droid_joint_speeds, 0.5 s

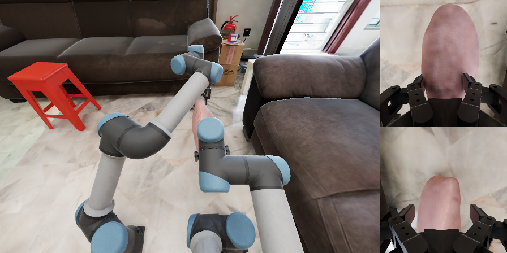R joints -185 -134 125 -95 -98 171, 254 -170 343, 23 -16 -96, -4 98 -17, 85. L joints -220 -50 33 -66 -102 -35, 598 -154 382, -22 -8 -97, -8 -99 10, 55. Camera -70 -55 914, 68 -4 -74, -7 -100 -1

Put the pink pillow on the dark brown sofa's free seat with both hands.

[0.19, 0.10, 0.11, -0.18, -0.15, 0.20, 0.00, 0.01, 0.00, 0.01, -0.01, -0.03, 0.00, 0.76]
